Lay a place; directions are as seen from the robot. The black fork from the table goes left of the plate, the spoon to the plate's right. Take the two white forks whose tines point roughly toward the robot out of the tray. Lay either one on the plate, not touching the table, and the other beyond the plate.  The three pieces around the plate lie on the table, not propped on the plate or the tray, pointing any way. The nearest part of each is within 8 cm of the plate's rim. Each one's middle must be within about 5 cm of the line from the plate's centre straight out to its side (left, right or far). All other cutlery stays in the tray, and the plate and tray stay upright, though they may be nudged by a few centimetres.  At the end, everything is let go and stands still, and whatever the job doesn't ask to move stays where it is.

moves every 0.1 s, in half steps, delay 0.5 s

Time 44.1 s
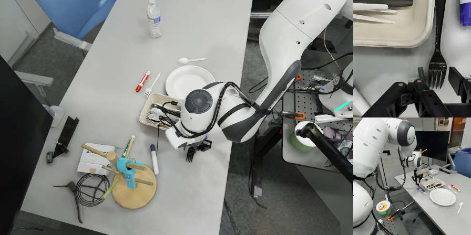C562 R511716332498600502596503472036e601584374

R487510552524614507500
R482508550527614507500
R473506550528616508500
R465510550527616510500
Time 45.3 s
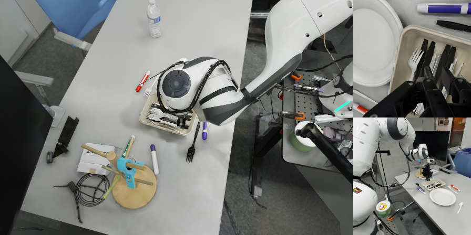C562 R505703365510594532479534408020e603584366

R493524482497504494500
R494518480497502494500
R497518480497502494500
R499518482497502494500
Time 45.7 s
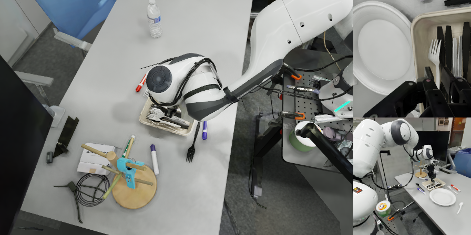C562 R501706374515592535458538418020e599590365

R497518483
R494512486
R493506490
R496500496
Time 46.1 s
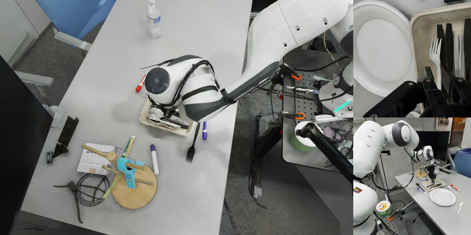C562 R501706374516592535457538418020e597592365

R499496499
R501494501
R501496501
R504496501
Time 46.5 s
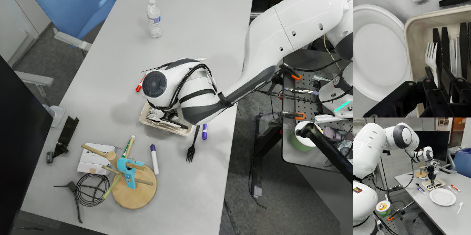C562 R500709372518592534457539419020e596595364

R504498501
R504498501
R504498501
R504498501
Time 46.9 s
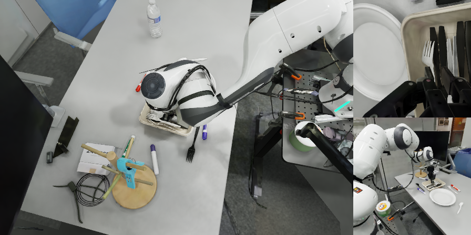C562 R500709371518592534457539419020e596596364

R504498501
R504498501
R504498501
R504498499
R504498499
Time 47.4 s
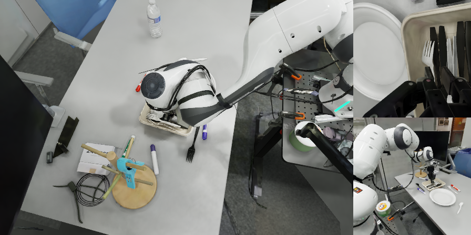C562 R500709372518592534457539418020e596596364

R504498499
hold
hold
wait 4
R497516506
